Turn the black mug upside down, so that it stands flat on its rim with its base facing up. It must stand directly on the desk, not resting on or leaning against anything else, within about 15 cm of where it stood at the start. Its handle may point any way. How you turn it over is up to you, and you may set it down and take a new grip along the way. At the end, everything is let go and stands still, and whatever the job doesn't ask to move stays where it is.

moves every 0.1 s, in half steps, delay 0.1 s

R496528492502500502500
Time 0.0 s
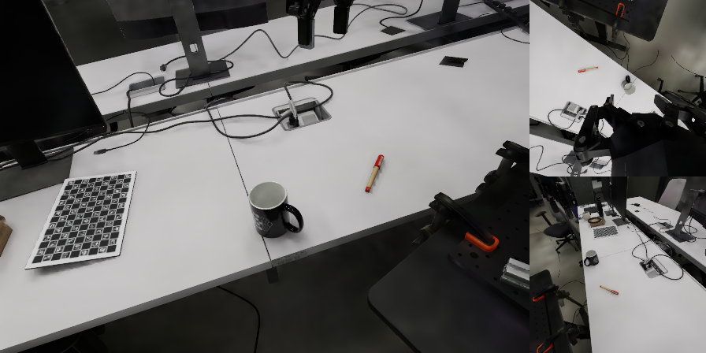C542 R515548368492599489436487424087e603436303

R489556485504500502500
R485582475506498504500
R485572477
R482576473504500504500
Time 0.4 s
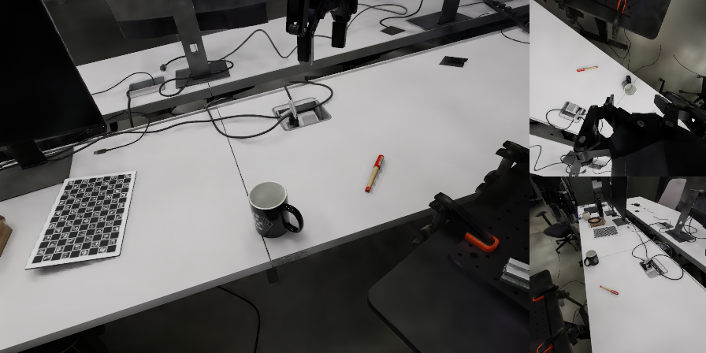C542 R514557366492599491438488423087e600436305

R481578475506502504500
R478586473506502506500
R483568475504502504500
R485572475504502506500
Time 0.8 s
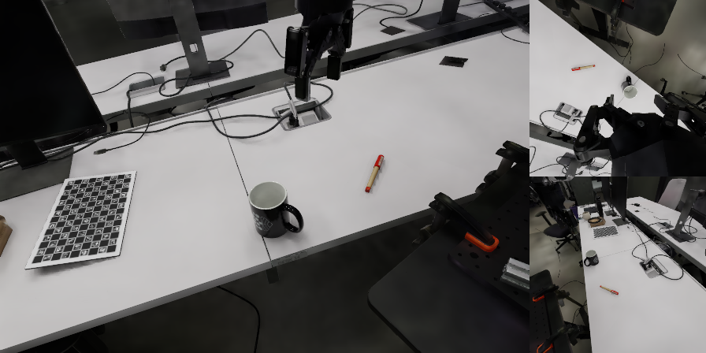C542 R512566363492599494439490422087e596436308

R483576477506502506500
R481586475508502506500
R485568477506502504500
R485572479506502504500
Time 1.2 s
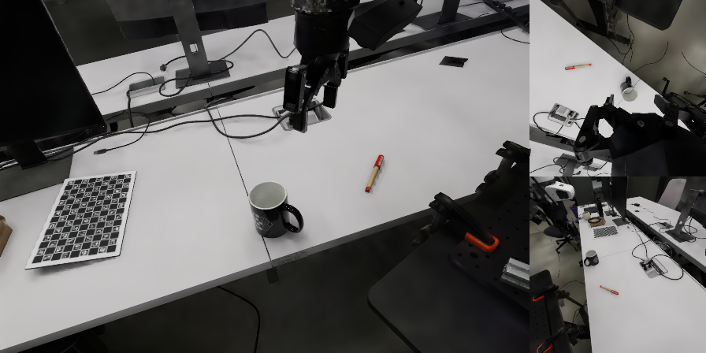C542 R509579360490599497439491421087e588437313

R483576481508502506500
R483588481510500505500
R487572483508500504500
R487576483508500504500
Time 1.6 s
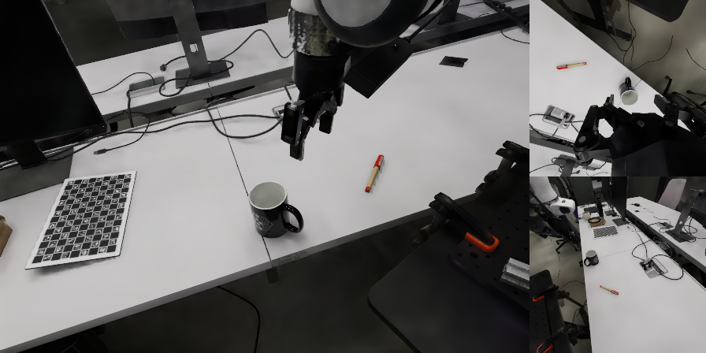C542 R507590358488599501440493421087e580440319

R485580485510500505500
R485584487510500505500
R489572489508500504500
R492566492508500504500
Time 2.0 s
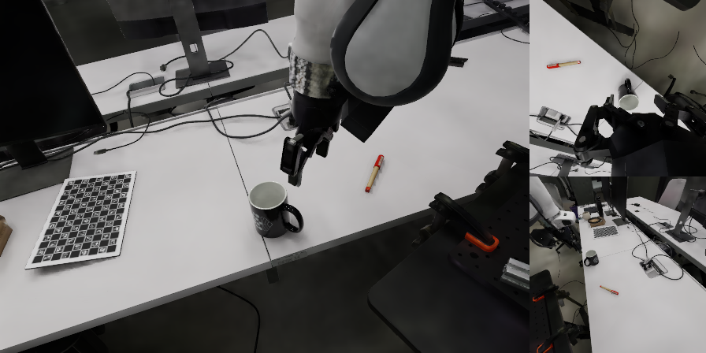C542 R505601355486599505440495420087e570445325

R490556499508498504500
R486548503508498504500
R486542503508500504500
R488536505508500504500
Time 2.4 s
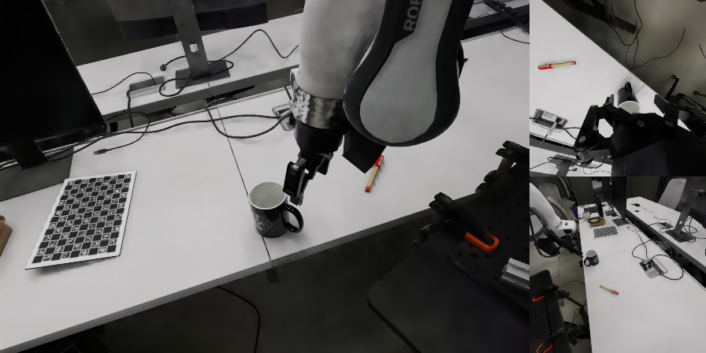C542 R505608354485598508441497419087e562449326

R490530505506500504500
R490526505506500502500
R492522506506500502500
R492522506506502504500
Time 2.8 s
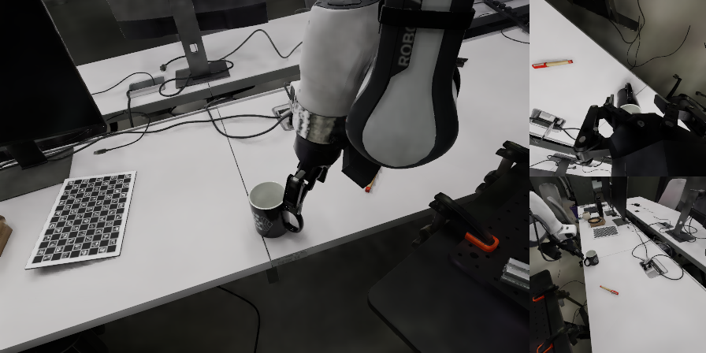C542 R504613354484598510442499418087e556453326

R492522504504502504500
R494516504
R496510506
R494504506
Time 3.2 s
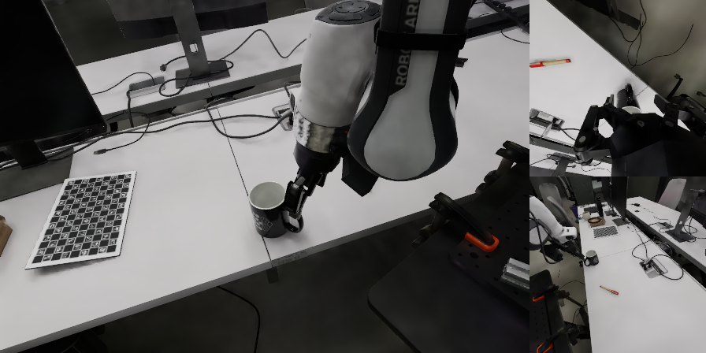C542 R503615354483598511442499418087e553455326

R496500506
R496500504
R498500504
hold
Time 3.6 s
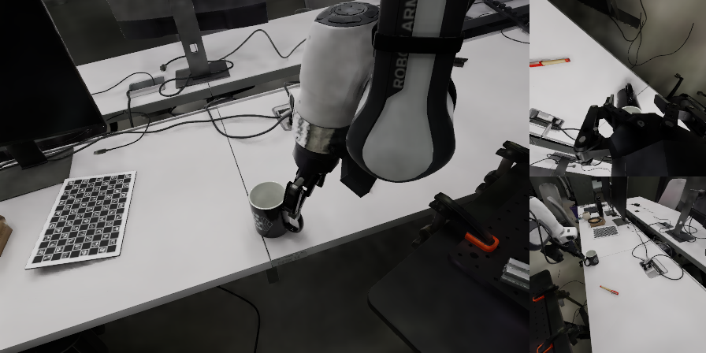C542 R503615355482598512442499418087e552456326

hold
hold
hold
hold
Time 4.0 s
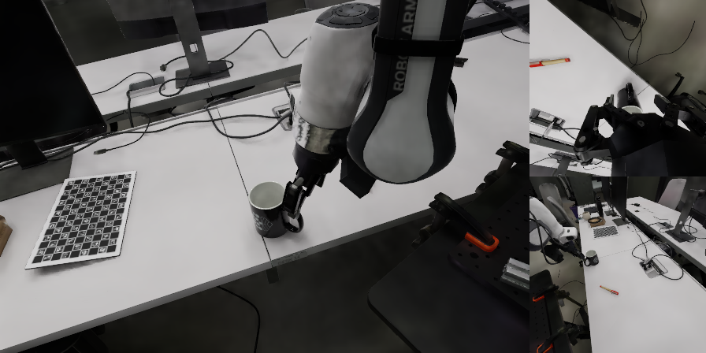C542 R503615355482598512442500419087e552456325

hold
hold
R492528504502500500491
R486556509502500500491
R482568509500500500494
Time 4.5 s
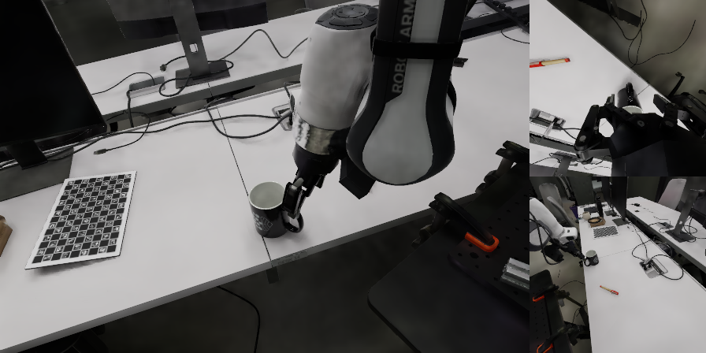C542 R502617355482598513441500419077e549458326

R481586511500500498487
R479594511500500500487
R480580509498500500479
R482566505498500500486
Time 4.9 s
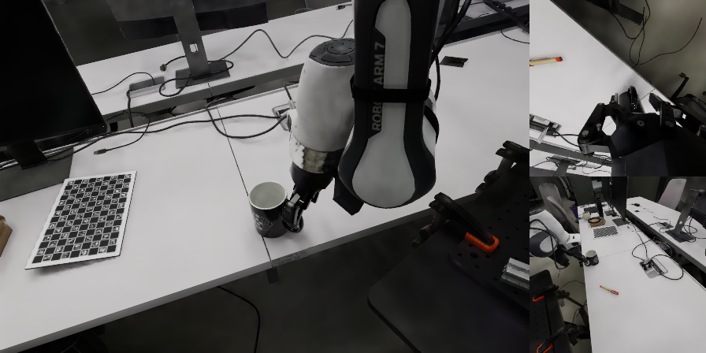C542 R501628357483598514442501419062e542467328

R486542501498500500460
R488522499496500502460
R492508496496500502460
R494502494496500502460
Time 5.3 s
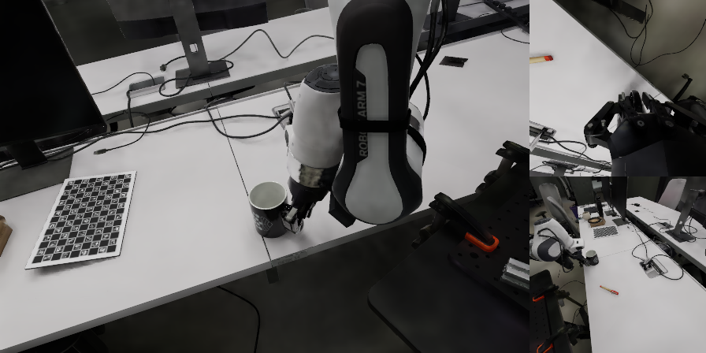C542 R500634358483598514442502419033e538473330

R496500494496500502467
R498500494496500502477
R498500496496500502484
R500500496498500500484
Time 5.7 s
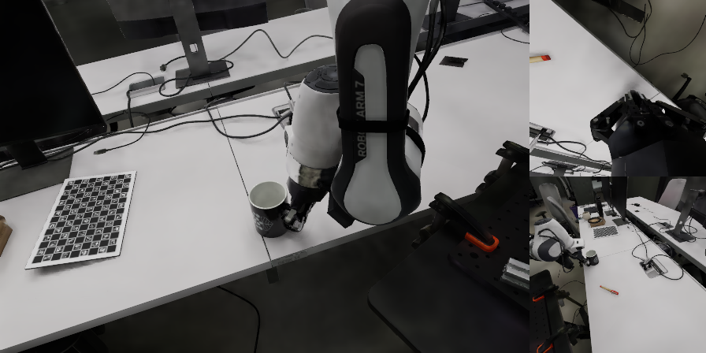C542 R499634358482598513441500419016e538473330

R500500498498498500484
hold
hold
hold
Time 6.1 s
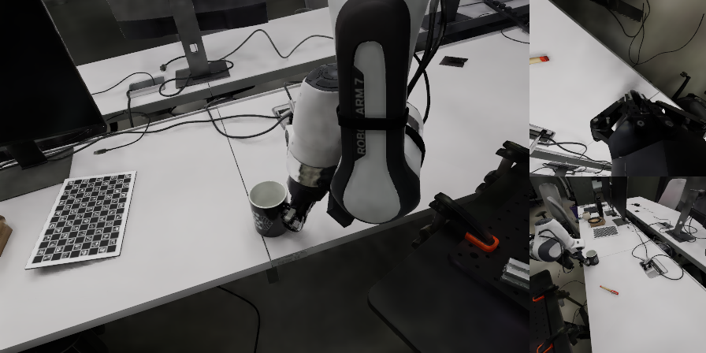C542 R499633358482597513440499420016e538473331

hold
R502476498
R502454498500494496490
R504432502495490490490
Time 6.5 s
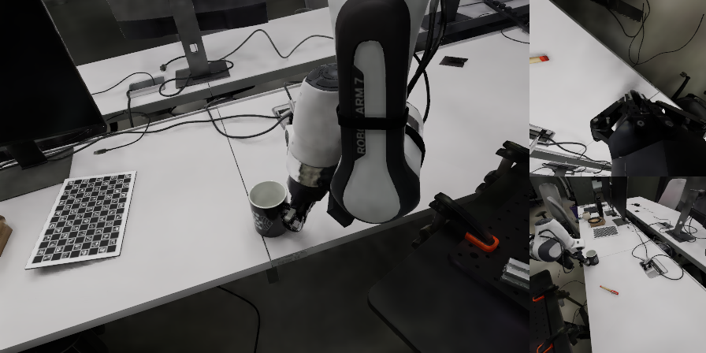C542 R499633358482598513441500419016e540471332

R508412506491484482490
R511400513485476475490
R515396523482470469490
R514404531482468465490
